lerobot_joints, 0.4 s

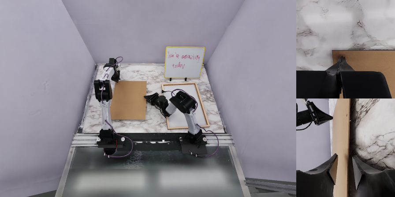R joints 42 126 41 72 2 78, 351 42 30, 76 61 -22, -4 -30 -95, 33. L joints 2 140 121 -48 2 2, 538 318 21, 39 -1 -92, -2 -100 0, 0. Camera -187 38 959, 49 -1 -87, 0 -100 1
{"right_j1.pos": 41.8, "right_j2.pos": 125.8, "right_j3.pos": 40.9, "right_j4.pos": 72.0, "right_j5.pos": 2.3, "right_j6.pos": 78.0, "right_grip.pos": 38, "left_j1.pos": 1.7, "left_j2.pos": 140.5, "left_j3.pos": 121.4, "left_j4.pos": -47.7, "left_j5.pos": 2.1, "left_j6.pos": 1.9, "left_grip.pos": 0}

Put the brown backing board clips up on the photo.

{"right_j1.pos": 41.9, "right_j2.pos": 126.1, "right_j3.pos": 39.8, "right_j4.pos": 76.9, "right_j5.pos": -2.2, "right_j6.pos": 79.9, "right_grip.pos": 0, "left_j1.pos": 1.6, "left_j2.pos": 141.4, "left_j3.pos": 122.3, "left_j4.pos": -49.0, "left_j5.pos": 1.5, "left_j6.pos": 1.7, "left_grip.pos": 0}
